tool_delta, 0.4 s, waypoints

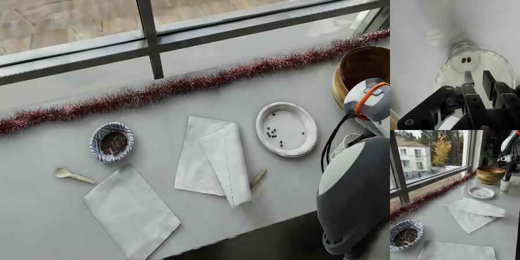R 503 731 301, -2 100 -1, -91 -2 -42, 20. Camera 826, 0 89 45, 100 -1 0

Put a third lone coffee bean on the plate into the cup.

R490500442502500500506
